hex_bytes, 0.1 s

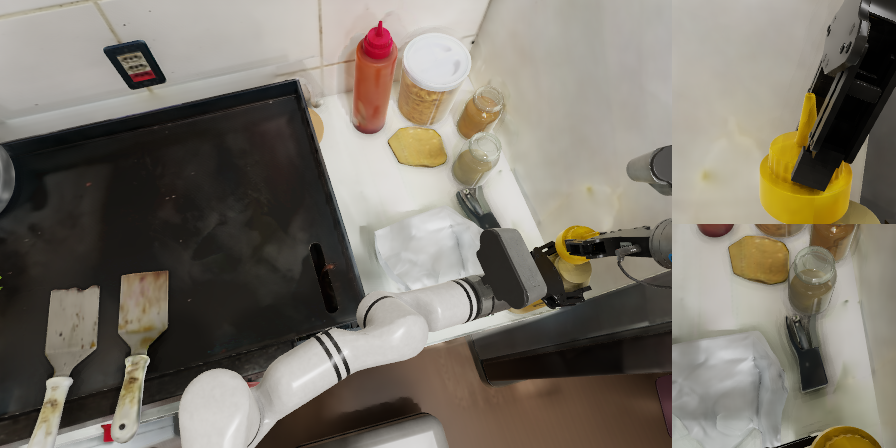R 356 583 193, -7 94 32, 97 0 23, 41. L 361 654 171, 89 35 28, 31 -1 -95, 61. Camera 893, 0 94 35, 100 0 0

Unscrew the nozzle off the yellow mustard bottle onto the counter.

86879E82781C82B7DC8427CE7F46C780080080000E
